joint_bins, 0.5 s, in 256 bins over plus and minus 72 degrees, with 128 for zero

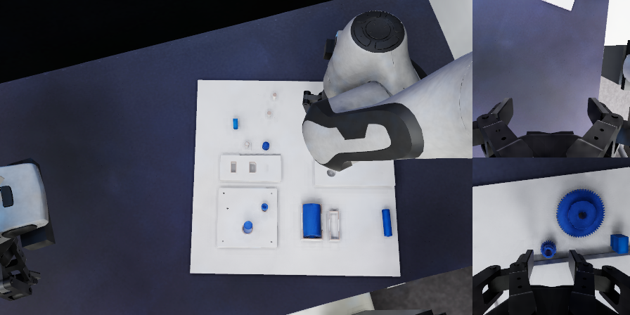R joints -17 13 14 -147 -10 159 -14, 451 -257 51, 0 0 -100, -42 -91 0, 42. L joints 0 -40 1 -154 0 112 45, 325 256 304, -3 -1 -100, -100 -1 3, 85. Camera 166 19 990, 27 -8 -96, -28 -96 0

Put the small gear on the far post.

129 128 127 128 128 128 128 127 128 128 128 128 128 128 128 255
